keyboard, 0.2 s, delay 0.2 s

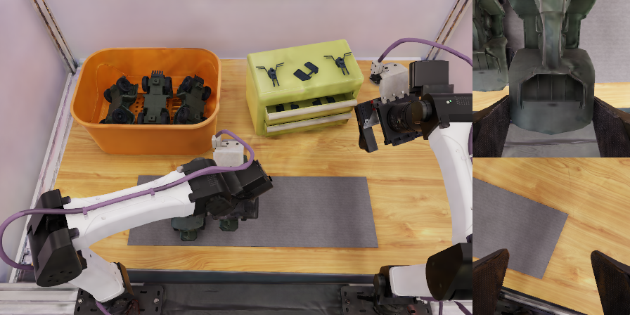R 307 726 484, -19 83 53, 94 0 34, 84. L -28 808 356, 5 86 52, 100 -3 -4, 78. Camera 969, -1 86 51, 100 1 0

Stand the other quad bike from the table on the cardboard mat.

L> x16
